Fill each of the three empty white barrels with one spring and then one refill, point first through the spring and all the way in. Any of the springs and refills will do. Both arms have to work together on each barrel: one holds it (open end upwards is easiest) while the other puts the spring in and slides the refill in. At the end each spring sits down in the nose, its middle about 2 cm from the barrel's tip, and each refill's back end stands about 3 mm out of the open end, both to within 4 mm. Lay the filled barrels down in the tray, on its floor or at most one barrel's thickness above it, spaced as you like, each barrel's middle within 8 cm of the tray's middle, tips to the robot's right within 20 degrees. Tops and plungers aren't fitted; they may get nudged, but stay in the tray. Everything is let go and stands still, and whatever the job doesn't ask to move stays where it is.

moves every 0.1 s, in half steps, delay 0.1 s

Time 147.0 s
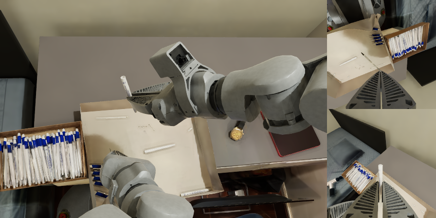C567 R505641311448580529563514576008e611567236 L498664282482587546404474512000e457533211

L516422470493528505500
L514430472494528501500
L514432474494530501500
L511434481494530499500
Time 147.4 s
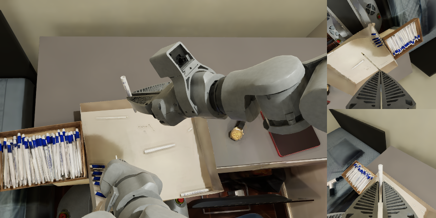C567 R505641311448580529563514576008e611567236 L501651275489589543410473534000e453525203

L510438489494530497500
L507442497497530493500
L504448501499530494500
L501456508499528490500
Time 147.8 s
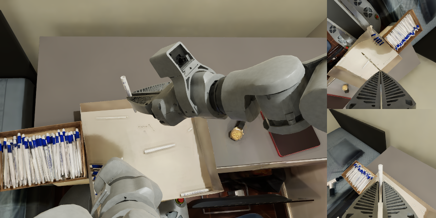C567 R505641311448580529563514576008e611567236 L503641273501591541419476554000e444524197

L498460516500526486500e422530495
L492472525500524484500e411548501
L487484532503522480500
L485496536505518479500
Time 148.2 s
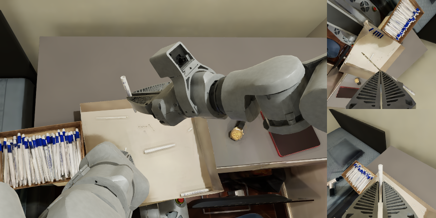C567 R505641311448580529563514576008e611567236 L503634279518589542430482569000e429530196

L484500538505514479500
L484504542507512477500
L483506546509510477500
L483506550512508473500
